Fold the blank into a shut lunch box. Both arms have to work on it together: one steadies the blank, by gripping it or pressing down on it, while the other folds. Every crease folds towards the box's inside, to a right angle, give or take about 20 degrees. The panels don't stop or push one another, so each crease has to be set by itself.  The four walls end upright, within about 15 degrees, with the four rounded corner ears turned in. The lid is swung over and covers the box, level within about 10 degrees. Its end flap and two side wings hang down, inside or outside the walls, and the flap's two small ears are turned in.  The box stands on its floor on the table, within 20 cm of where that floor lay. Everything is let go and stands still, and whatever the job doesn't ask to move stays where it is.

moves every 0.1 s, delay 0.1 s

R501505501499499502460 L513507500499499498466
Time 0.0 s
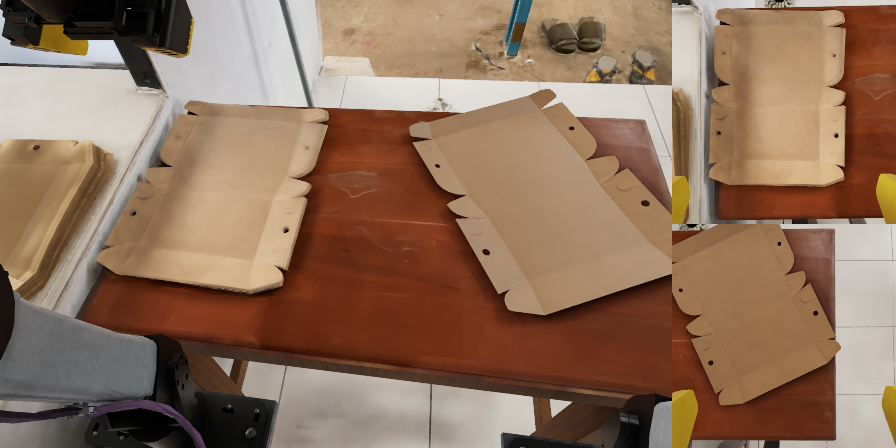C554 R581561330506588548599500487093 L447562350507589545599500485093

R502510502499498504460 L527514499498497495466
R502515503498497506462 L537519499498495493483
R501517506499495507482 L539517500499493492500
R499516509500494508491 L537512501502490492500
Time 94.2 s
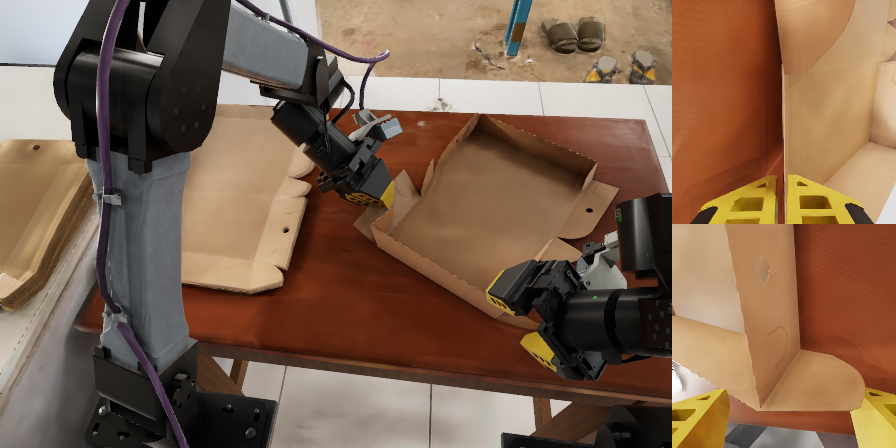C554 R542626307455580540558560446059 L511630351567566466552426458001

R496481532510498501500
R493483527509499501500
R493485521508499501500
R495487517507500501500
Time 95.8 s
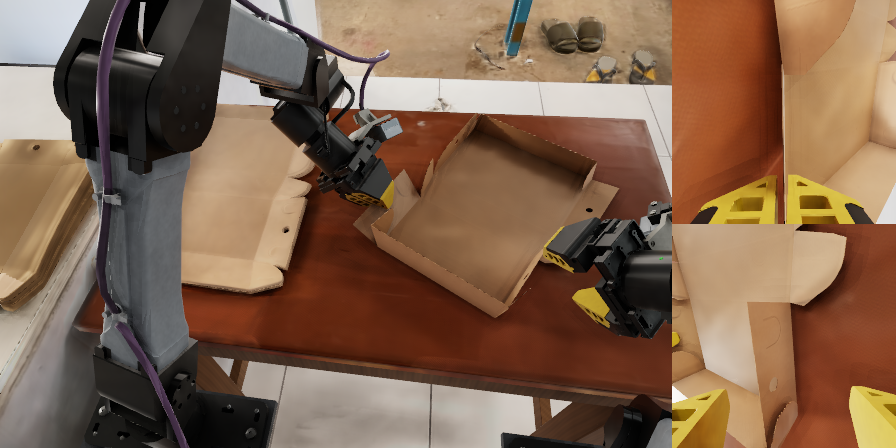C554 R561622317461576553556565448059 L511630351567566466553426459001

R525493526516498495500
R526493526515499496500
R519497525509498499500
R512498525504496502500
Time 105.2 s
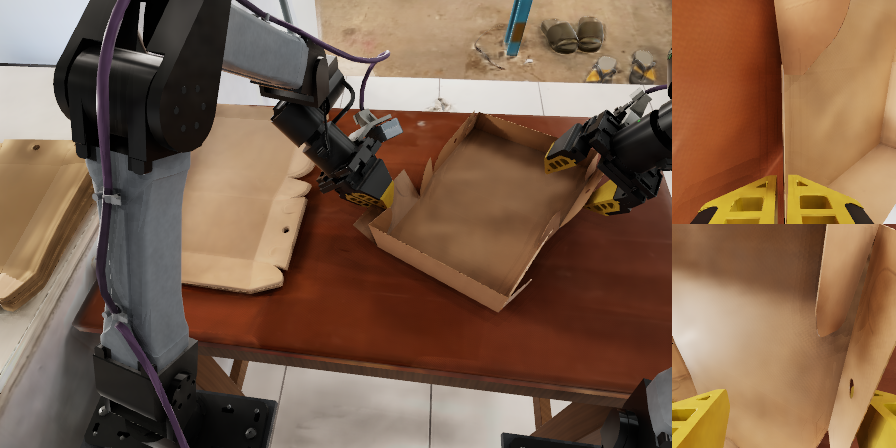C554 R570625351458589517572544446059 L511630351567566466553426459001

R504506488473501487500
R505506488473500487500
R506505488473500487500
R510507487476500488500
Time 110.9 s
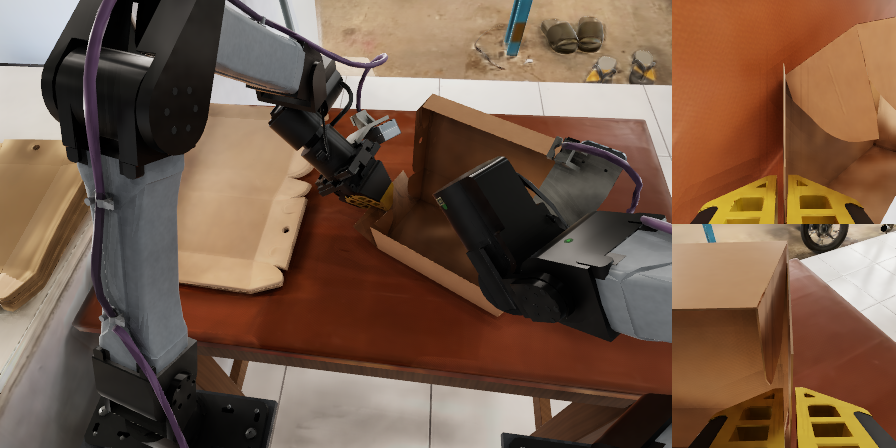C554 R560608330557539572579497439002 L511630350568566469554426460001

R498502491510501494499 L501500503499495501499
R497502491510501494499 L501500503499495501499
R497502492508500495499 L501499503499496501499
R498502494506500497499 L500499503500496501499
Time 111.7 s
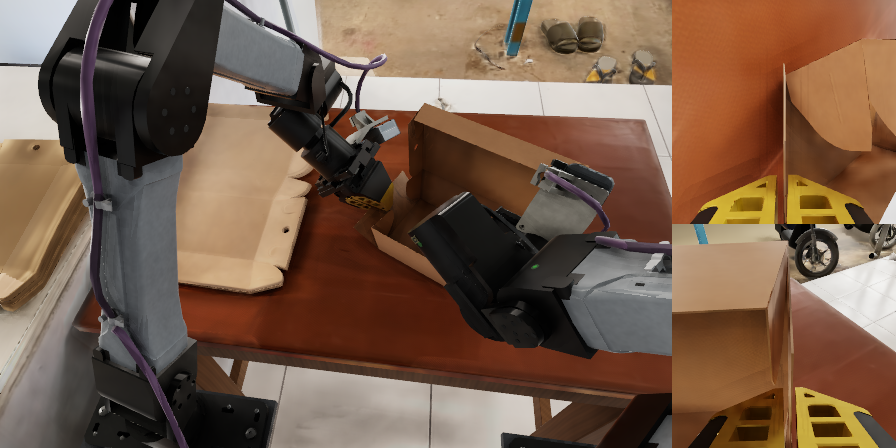C554 R559609328561528574577499437002 L511630350568566469554426460001

R500500497 L500499503500496501499
R500498498 L500500503500496501499
R500498499 L501500503499497501499
L500500504499497501499
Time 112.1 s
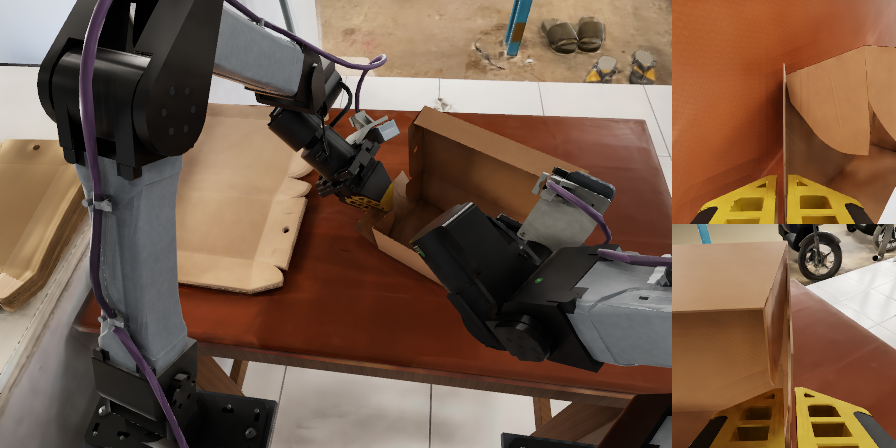C554 R559609328560527575578500438002 L511630350568566469554426461001

L500499504500497501499
L501499504500497501499
L501499504500497501499
L500499504499497501499
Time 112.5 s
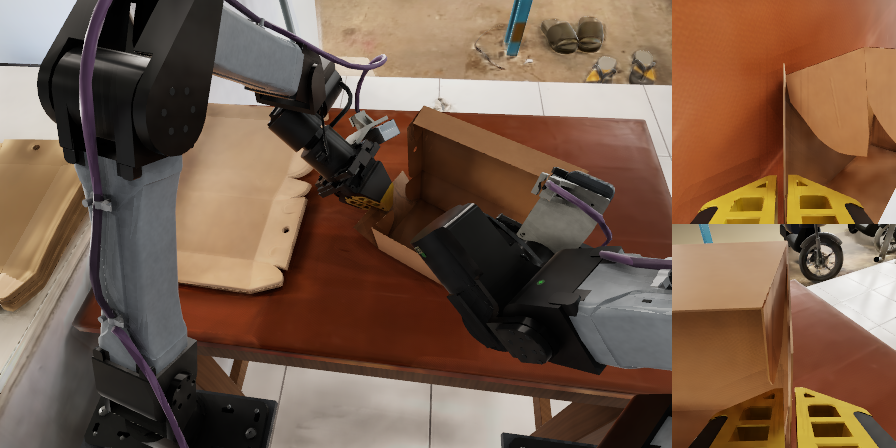C554 R559609328560526576579499438002 L511630350568566469554426461001

R500498498 L501499504499493501499
R498497497 L501499504499490501499
R499498497 L501499504500491501499
R500498498 L501500505499492501499
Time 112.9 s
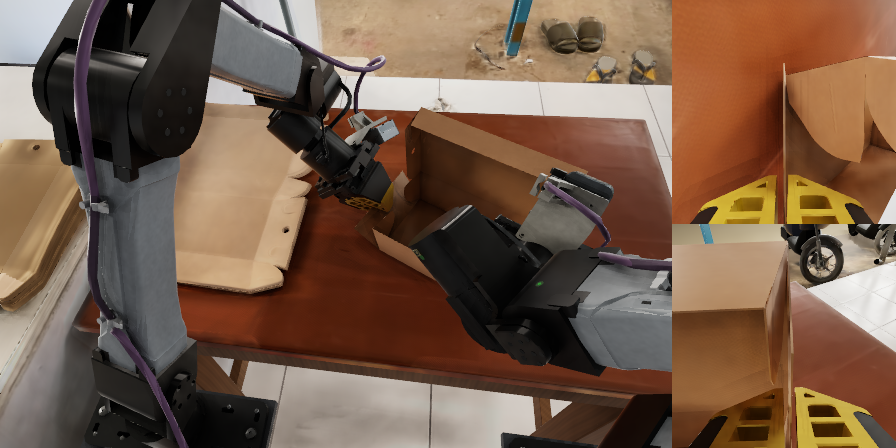C554 R558608327560525576579500439002 L511630349569566472555426462001

L500499506499494501499
L500499506499495501499
L500499505499495501499
L500499506499495501499
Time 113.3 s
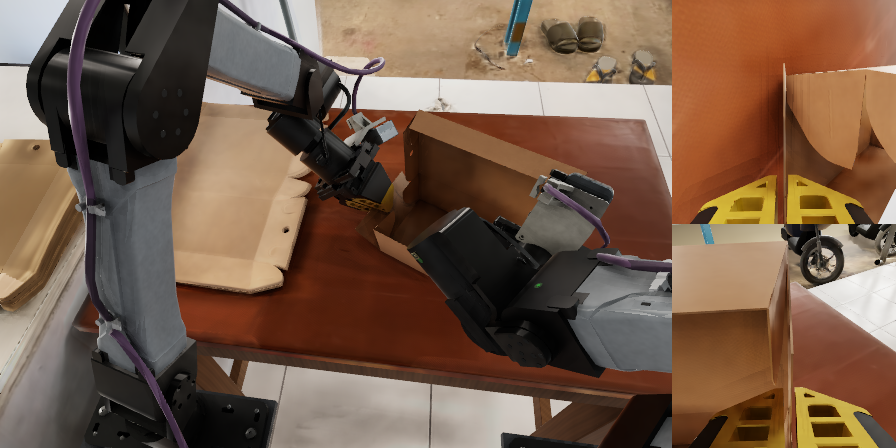C554 R558608327560525576579500439002 L511630349570566472556426463001

L500499506500495501499
L500499506500495501499
L500499506499495501499
L500499505499495501499
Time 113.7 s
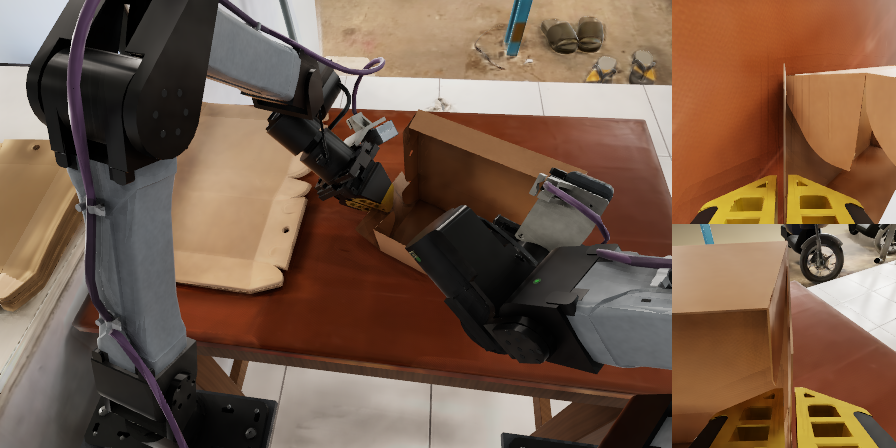C554 R558608327560526576579499438002 L511630349570566472556426463001

L500499505499495501499
L500499505500495501499
L500499506500495501499
L496494501500500501531
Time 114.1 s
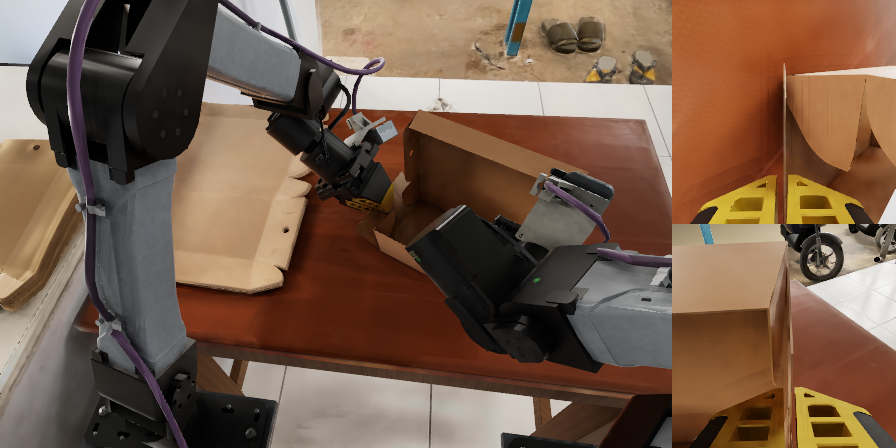C554 R558608327560527576579500438002 L511630349570566472556426463001

L492489497500505501531
L500482494498503494520
L500500500500500500500
L500500500
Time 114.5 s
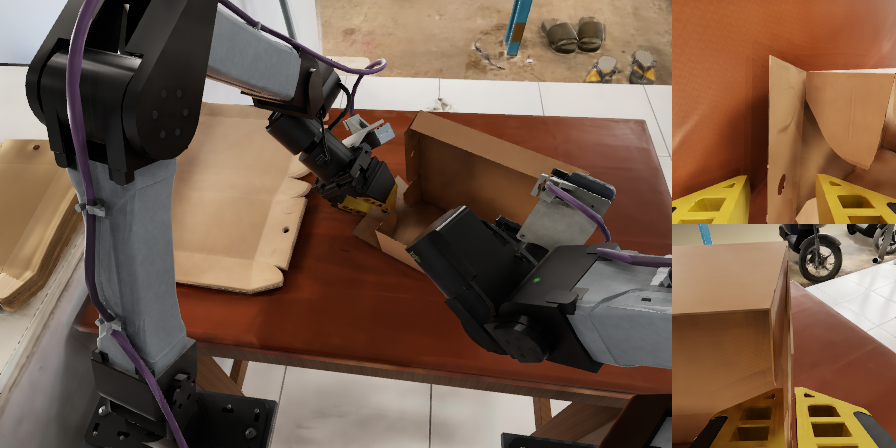C554 R558608327560526576578499438002 L509631350566570473560429464030

hold
hold
hold
L500495500
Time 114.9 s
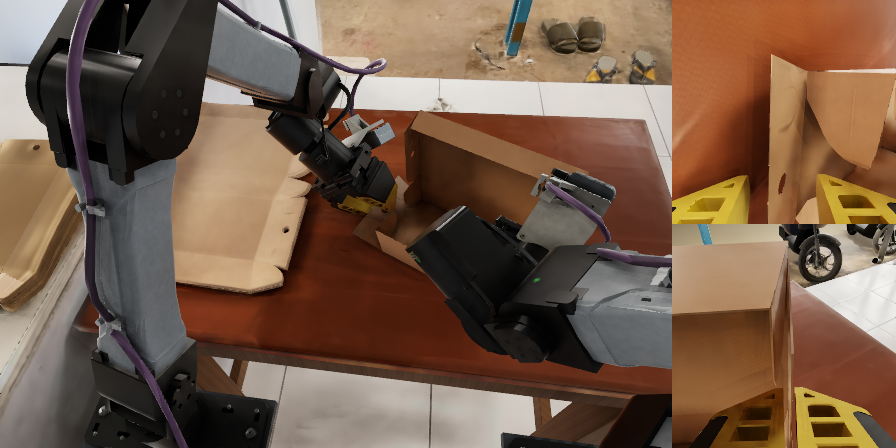C554 R558608327560526576578499438002 L509631350566570473561429465030

L501490501
L504484499501501495500
L507478497503502490500
L508476497501500485500
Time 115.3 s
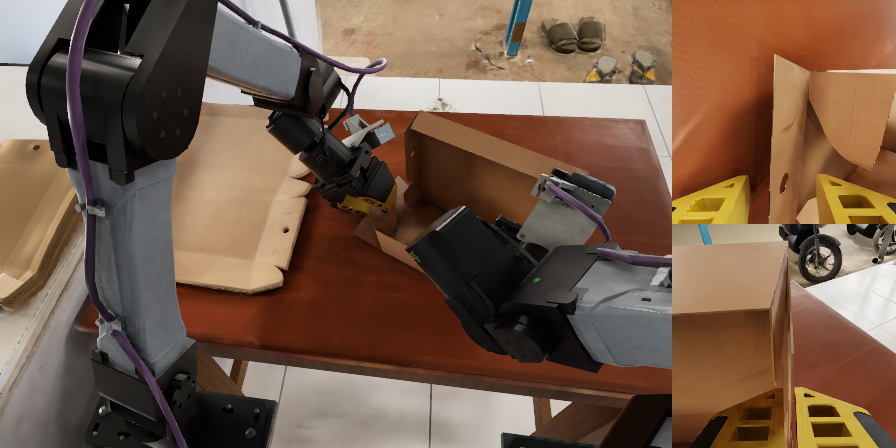C554 R558608327560526576578499438002 L509631350566570473561429465030

L509474496500498480500
L510473498499495476500
L512472498498493474500
L513472498498494475500
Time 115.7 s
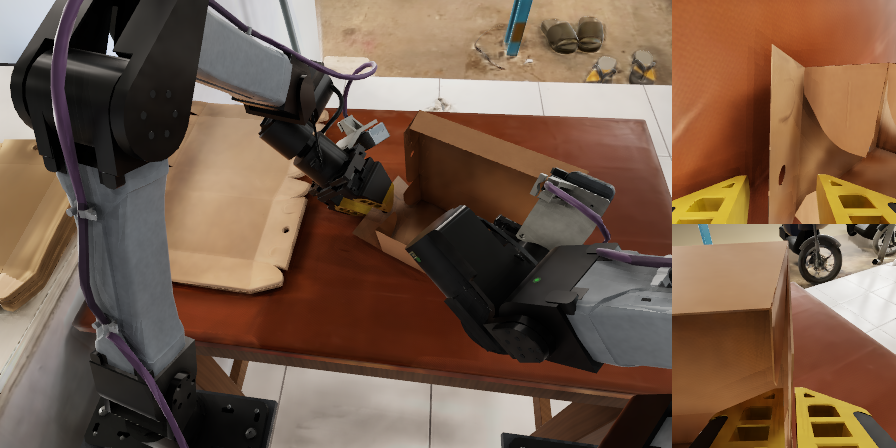C554 R558608327560526576578499438002 L508631350573565477557425467031

L514473497498495477500
L515473496498498480500
L515473496499500483500
L515474496500502485500
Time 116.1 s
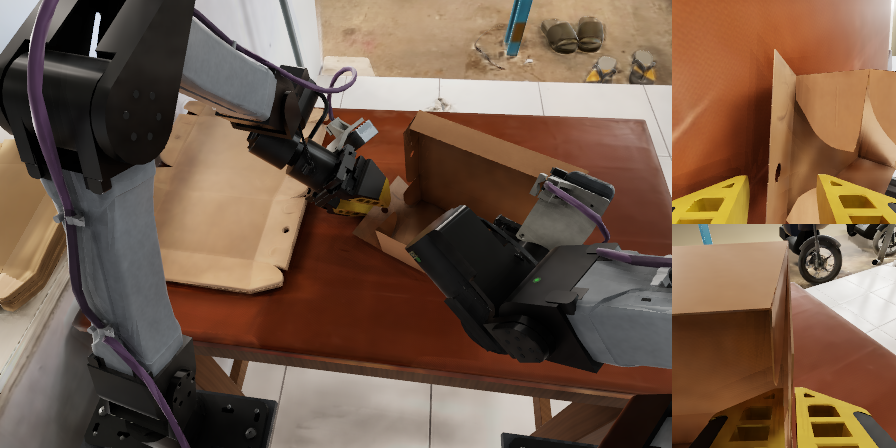C554 R558608327560526576578499438002 L508630350579559482553420473031

L514475496500502486500
L513475495501503486500
L513475495501503486500
L513475495502504486500
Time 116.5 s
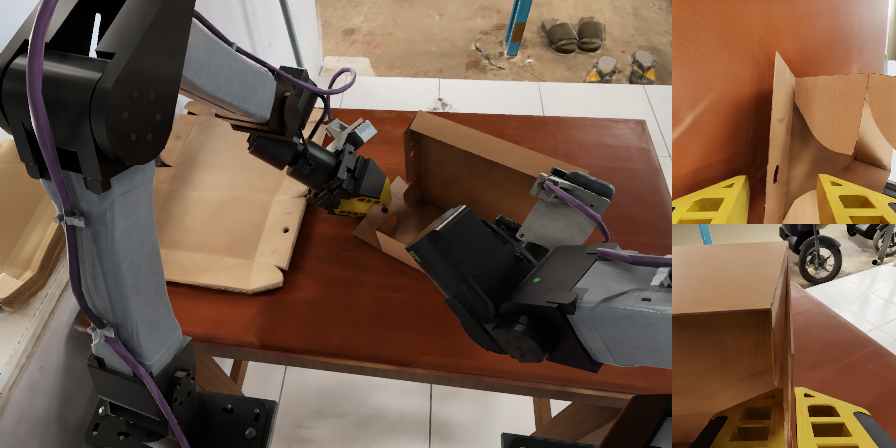C554 R558608327560526576578499438002 L509630350579558482553419474031

L513475495502504486500
L513475495502504486500
L513475495502504486500
L513475495502504486500
L513475495501504486500
L513475494501504486500
L513475495501504486500
L513475495502504486500
L500500500500500500500
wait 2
L501498499
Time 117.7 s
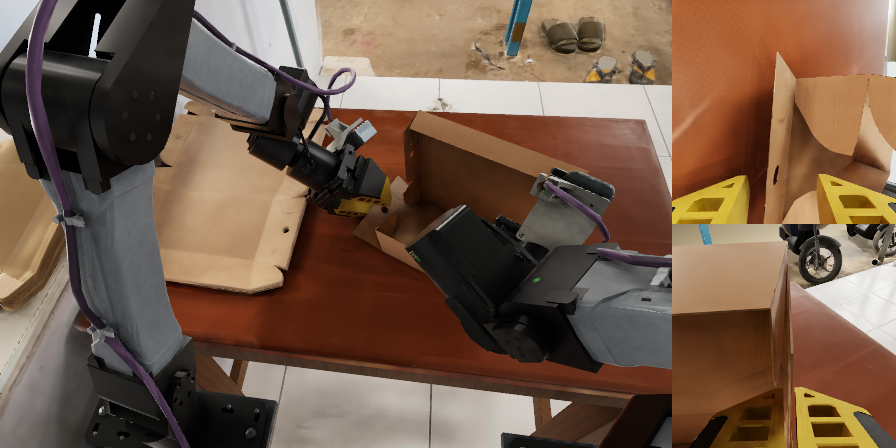C554 R558608327560526576578499438002 L509630350579558482554419475031

L501498499
L503494499502502497500
L506488497505504494500
L507484497507505492500
L506484497507505492500
L506485498506504492500
L506485498506504492500
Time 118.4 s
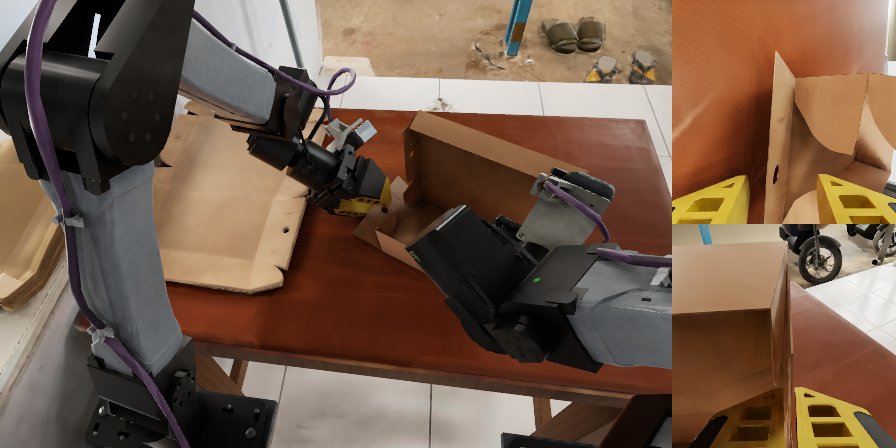C554 R558608327560526576578499438002 L509630350579558483553420474031

L506485498505504493500
L506485498505504493500
L506485498505504493500
L506485498505504493500
L506485498505504493500
L506485498505504493500
L506485498505504493500
L506485498505504493500
L506485498505504493500
L506485498505504493500
L506485498505504493500
L506485498505504493500
L506485498505504493500
L506485498505504493500
L506485498505504493500
L506485498505504493500
L506485498505504493500
L506485498505504493500
L506485498505504493500
L506485498505504493500
L506485498505504493500
L506485498505504493500
L506485498505504493500
L506485498505504493500
L506485498505504493500
L506485498505504493500
L508481497506505492500
L509478495507505492500
L512475494508506491500
L515471492509507491500
L517469492508507490500
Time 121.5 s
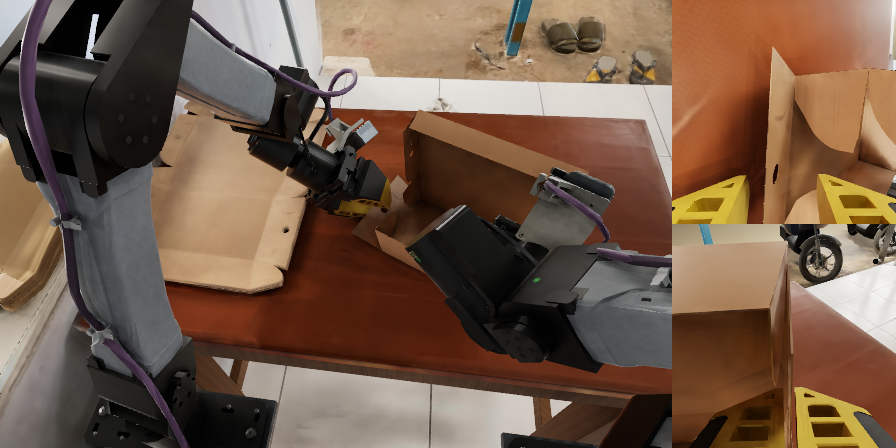C554 R558608327560526576579499438002 L509630350578561484555422471031

L517468492507508488500
L517468493505507487500
L516467495505506487500
L514469496503505488500
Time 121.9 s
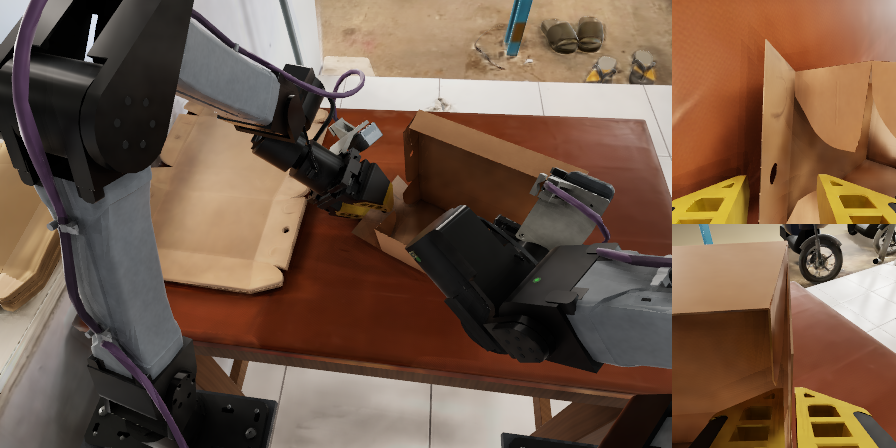C554 R558608327560526576579499438002 L509630349576563484557424468031

L513472498502504489500
L511474499501502489500
L510476500500502490500
L510476500500502490500
L510475500501502490500
L511475500501502490500
L511475499501502489500
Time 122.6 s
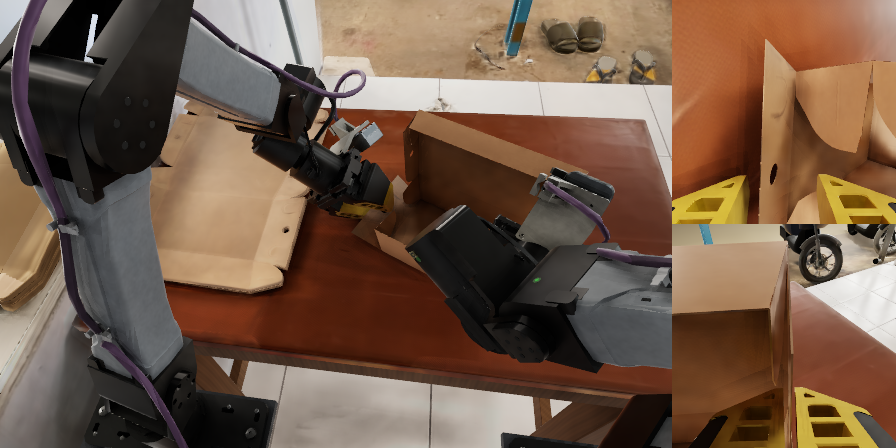C554 R558608327560526576579499438002 L509630349575564484557424469031

L511475499501502489500
L511475499501503489500
L510476500501503490500
L510476500501503490500
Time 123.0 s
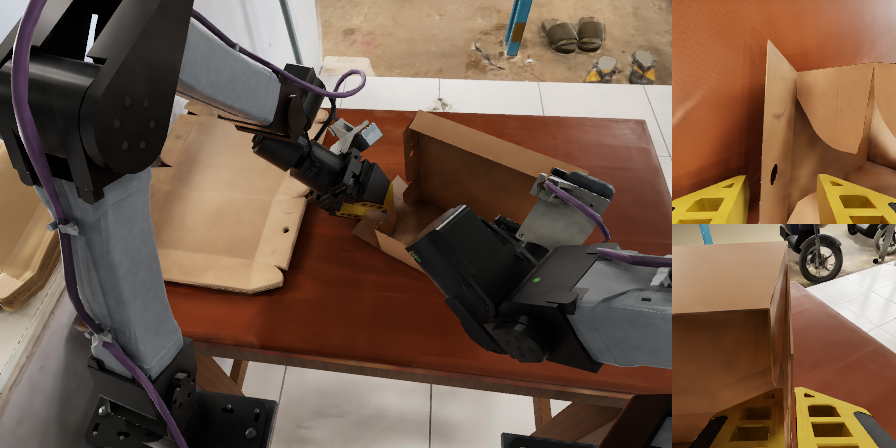C554 R558608327560526576579499438002 L509630349575564484558424469031

L510476499501503490500
L510477501502502490500
L510479502502502490500
L509484501501502491500
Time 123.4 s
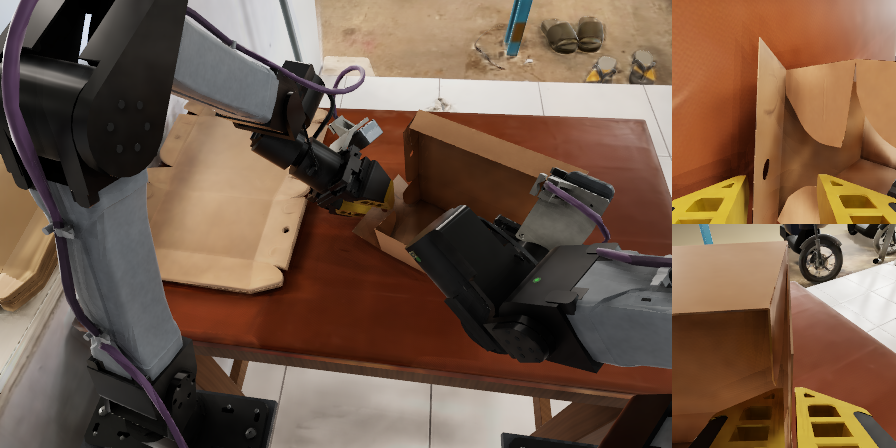C554 R558608327560526576579499438002 L510627348577562484555423469031

L507490501501502493500
L505494501501501496500
L503497501
L502499502
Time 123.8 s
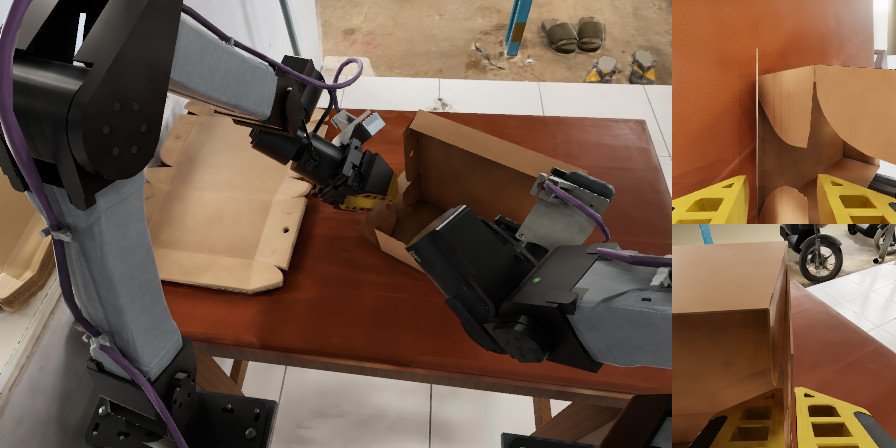C554 R558608327560526576579499438002 L511625348580557482551420469031

hold
hold
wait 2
L504497500502502500500
L508493499503503499500
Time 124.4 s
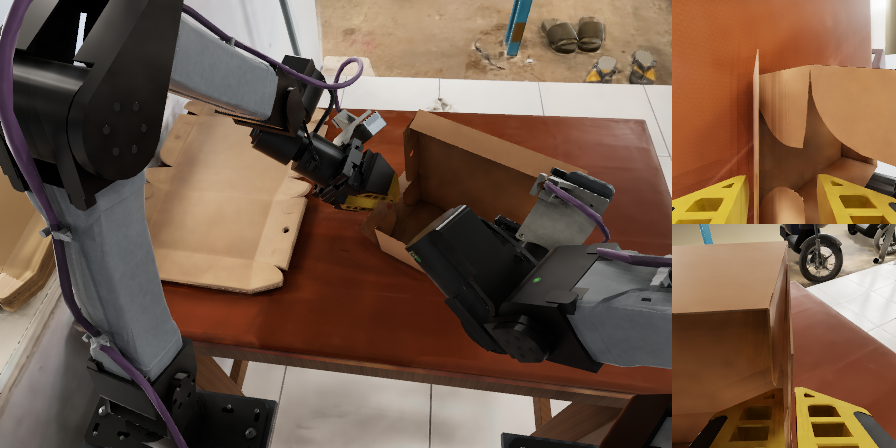C554 R558608327560526576579499438002 L512624348580557482550420468031

L511493496503504499500
L511495493502504499500
L509498493501504500500
L508499494501503500500
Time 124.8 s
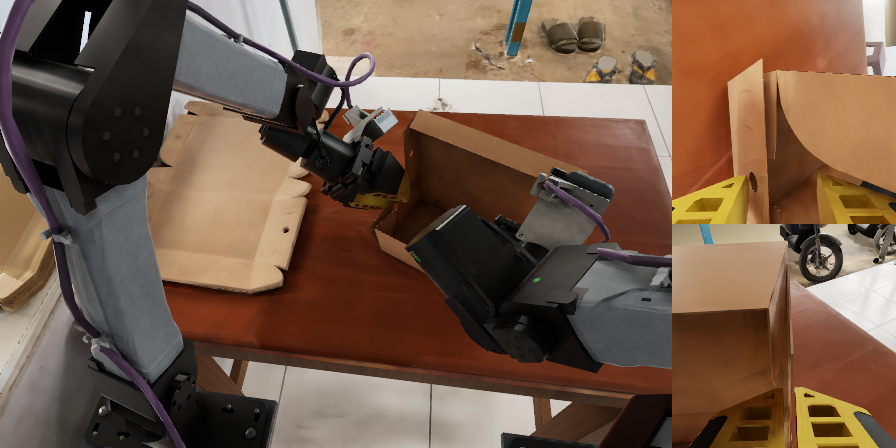C554 R558608327560526576579499438002 L515623346580557480548420464031

L505500496
L503502497500502500500
L501502499
hold
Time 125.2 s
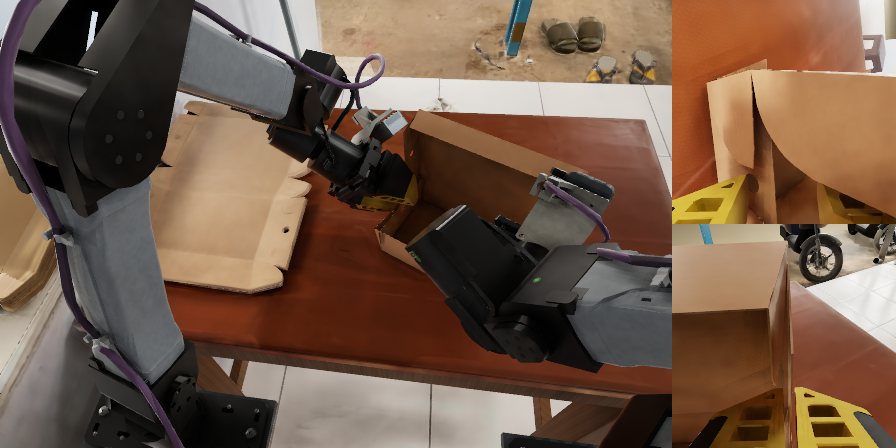C554 R558608327560526576579499438002 L517622345580557478547420462031

L500502500
L500503499
L495502502499498501500
L492502503499497501500
L489502504499496501500
L488501504499496501500
L486501505499495501500
L485501505499495501500
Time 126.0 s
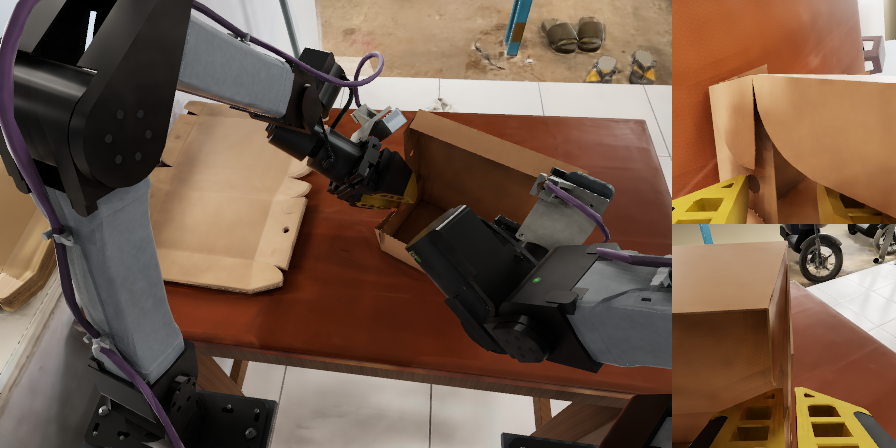C554 R558608327560526576579499438002 L516622347580556480547420463031

L485501504499495501500
L487502501499496501500
L489503499498497501500
L491504497498498501500
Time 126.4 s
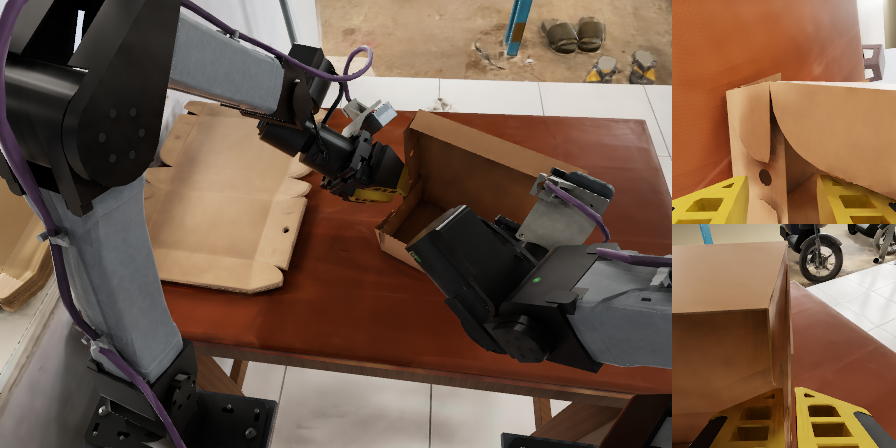C554 R558608327560526576579499438002 L514621349581556483548420463031

L492504496498498501500
L492504496498498501500
L492504496498498501500
L493504497
L496503498
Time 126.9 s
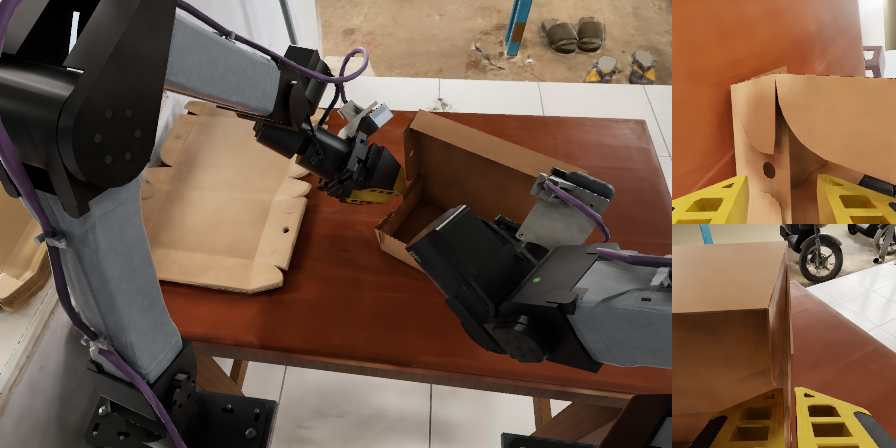C554 R558608327560526576579499438002 L513622348581557483548420465031

L498502499
hold
hold
hold
R500500500500500500540 L486497505
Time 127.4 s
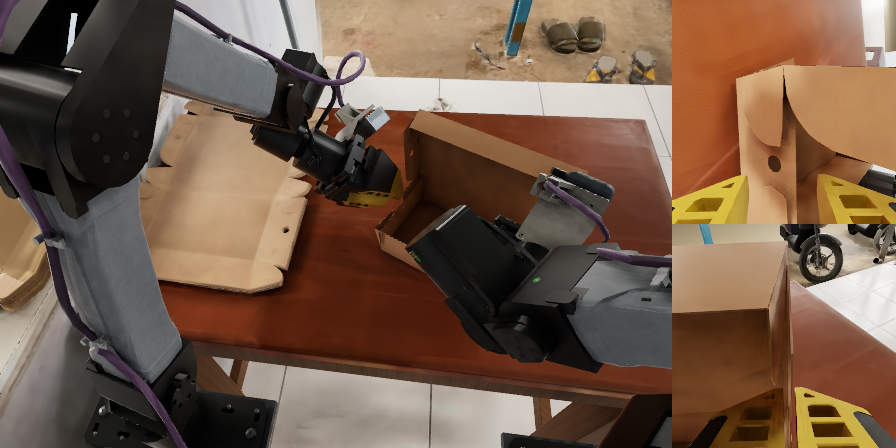C554 R558608327560526576579499438002 L512622348581557483549420465031

R500500500500500500540 L472493509
R500500500500500500530 L469492510
R500500500500500500506 L482477509500500502500
L498464506500500504500
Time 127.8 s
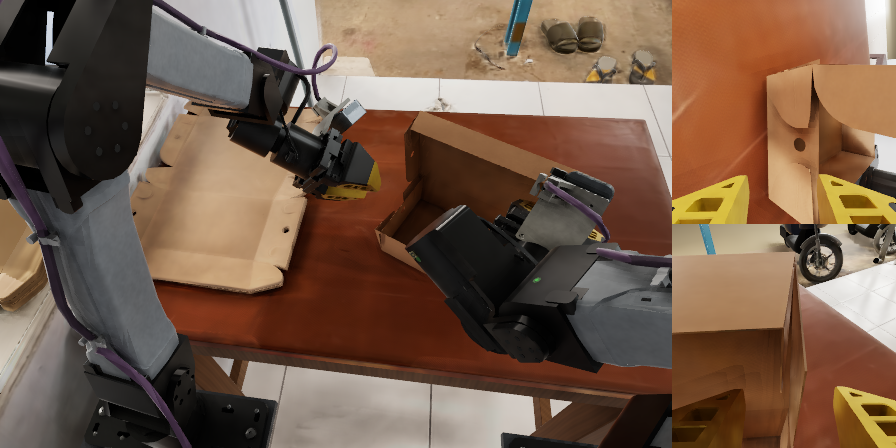C554 R558608327560526576579499438045 L503621352581557487550421465031

L503468503499500504500
R497499496499500501500 L503467504499500503500
R494498493498500501500 L502471504496500504500
R491496490498501502500 L501470506494501504500
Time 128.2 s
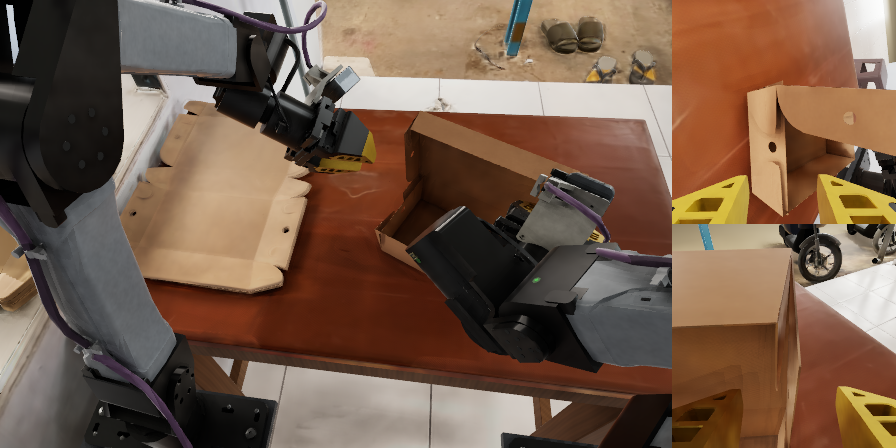C554 R558609326560527575579497438045 L504609355582557489550422462031

R489493490499501504500 L500466508495500504500
R491493488499501504500 L501467505495501504500
R494494486498502504500 L503470501494501505500
R492495480492499507500 L503470500493501505500
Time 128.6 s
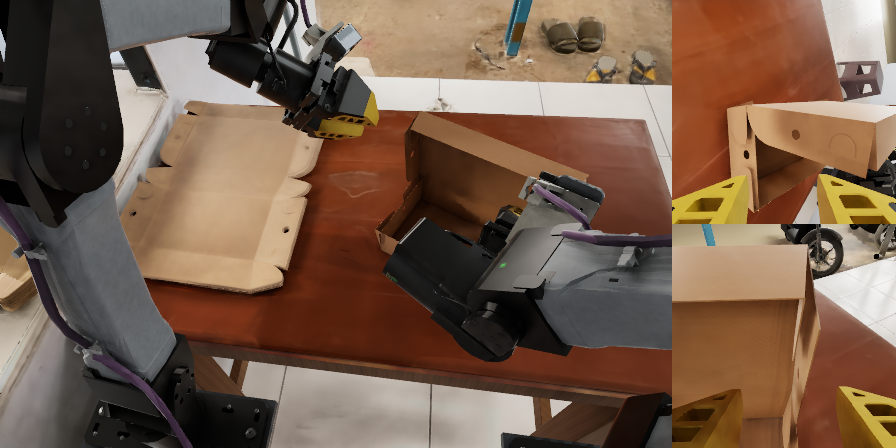C554 R554607324559529575579497439045 L505596359582557490549422461031

R489496474487496510500 L504470501493501505500
R493497478489497509500 L507473501493500505500
R499497484492499506500 L512477499492500505500
R514499484492499505500 L515482498490500506500
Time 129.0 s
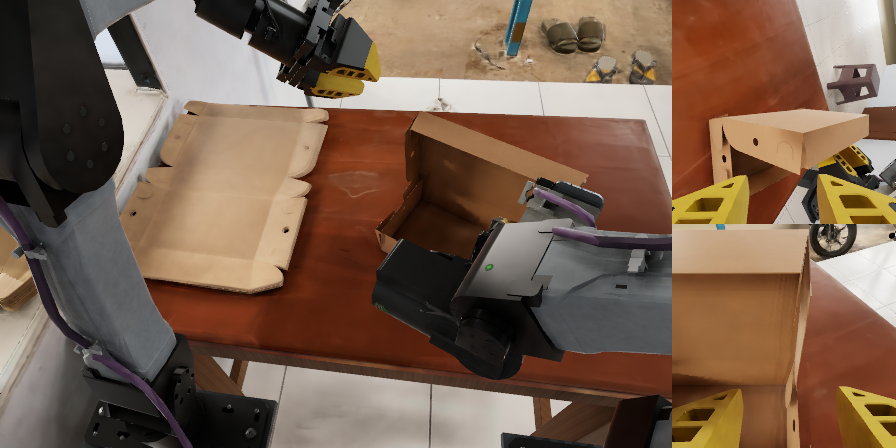C554 R551606318554540574582497442045 L506582361582556492549423458031

R522498481492496505500 L518483499489500506500
R527498479491494505500 L526489495489499506500
R528503479489494501500 L533495490490499506500
R525506481487493497500 L540499486490499506500
